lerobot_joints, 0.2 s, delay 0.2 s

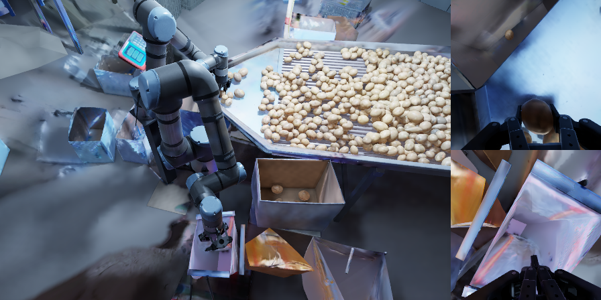R joints -197 -96 -139 -35 90 1, -234 -563 5, 1 0 -100, -95 32 0, 0. L joints -97 -105 -130 -35 90 -89, 415 68 -4, 0 1 -100, 99 -14 0, 45. Camera -490 -894 1203, 41 43 -80, 72 -70 0
{"right_j1.pos": -197.1, "right_j2.pos": -95.7, "right_j3.pos": -139.1, "right_j4.pos": -35.4, "right_j5.pos": 90.4, "right_j6.pos": 1.3, "right_grip.pos": 0, "left_j1.pos": -96.8, "left_j2.pos": -104.5, "left_j3.pos": -130.2, "left_j4.pos": -35.3, "left_j5.pos": 90.1, "left_j6.pos": -89.2, "left_grip.pos": 51}

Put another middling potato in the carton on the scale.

{"right_j1.pos": -195.5, "right_j2.pos": -92.5, "right_j3.pos": -139.1, "right_j4.pos": -38.4, "right_j5.pos": 90.0, "right_j6.pos": 2.7, "right_grip.pos": 46, "left_j1.pos": -96.7, "left_j2.pos": -102.4, "left_j3.pos": -129.6, "left_j4.pos": -38.1, "left_j5.pos": 90.1, "left_j6.pos": -89.1, "left_grip.pos": 5}
